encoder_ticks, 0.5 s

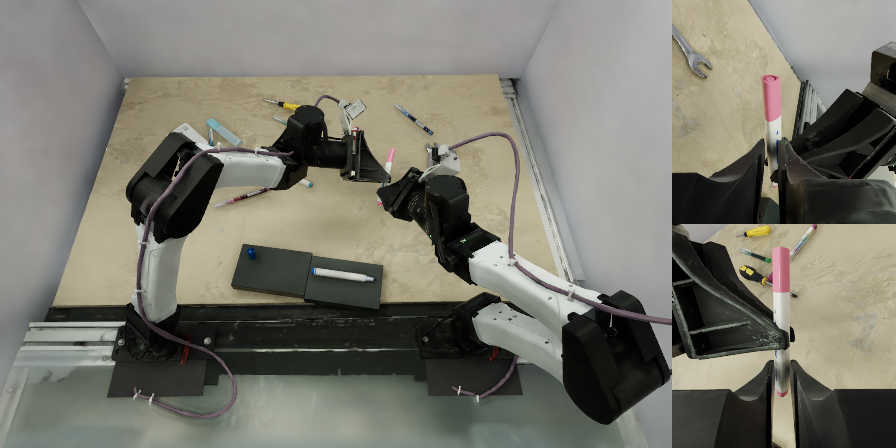R joints 27 54 19 16 5 40, 281 -148 130, 87 36 -34, 10 -81 -58, 12. L joints -40 121 75 31 46 -47, 315 -143 140, 4 -98 -18, -52 -18 84, 12. Camera -186 -36 830, 49 -1 -87, -1 -100 0
2357,2658,2262,2232,2102,2502,12,1587,3426,2903,2401,2576,1512,12

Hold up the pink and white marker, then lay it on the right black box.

2357,2658,2262,2231,2103,2502,34,1587,3427,2900,2407,2576,1505,0
